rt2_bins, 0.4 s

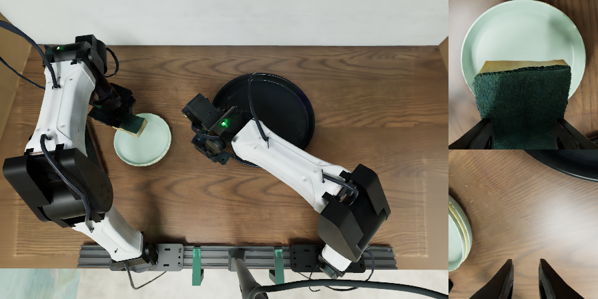R 288 83 129, 13 26 -96, -51 -81 -29, 19. L 363 316 166, -1 -1 -100, 92 -39 0, 41. Camera 63 36 787, 32 0 -95, 1 -100 0

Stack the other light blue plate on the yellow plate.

0 125 92 132 128 127 128 200 128 128 128 128 128 128 169
